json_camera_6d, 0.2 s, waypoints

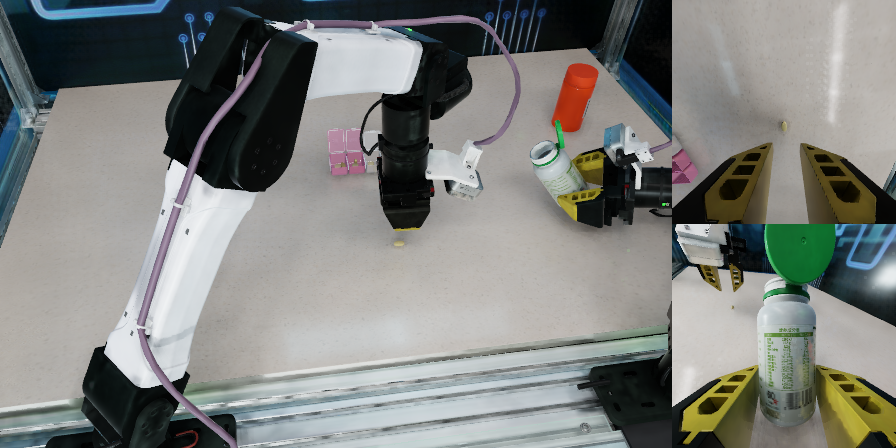R 340 -55 864, -90 -6 44, 31 -78 55, 49. L 92 -9 812, 6 71 70, 2 70 -72, 27. Camera 620, -1 -71 -70
{"right": {"position": [0.340, -0.055, 0.864], "rotation": [-0.309, -0.628, -0.714, 0.314, -0.776, 0.547], "gripper": 0.049}, "left": {"position": [0.092, -0.009, 0.812], "rotation": [0.998, -0.060, -0.029, 0.021, 0.697, -0.716], "gripper": 0.027}}

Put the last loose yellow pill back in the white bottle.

{"right": {"position": [0.340, -0.055, 0.864], "rotation": [-0.309, -0.626, -0.716, 0.313, -0.778, 0.544], "gripper": 0.035}, "left": {"position": [0.088, 0.001, 0.823], "rotation": [0.989, -0.140, 0.053, 0.137, 0.696, -0.705], "gripper": 0.028}}
